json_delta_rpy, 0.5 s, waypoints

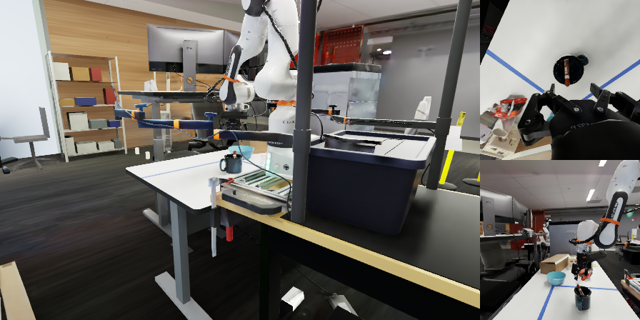R 408 -148 169, 6 -8 -99, 77 64 0, 88. Camera -572 866 430, 66 -71 -25, -73 -68 0

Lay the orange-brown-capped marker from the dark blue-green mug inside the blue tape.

{"arm": {"position": {"x": 10.2, "y": -9.0, "z": -14.2}, "rotation": {"roll": -1.4, "pitch": -1.5, "yaw": -3.6}}}
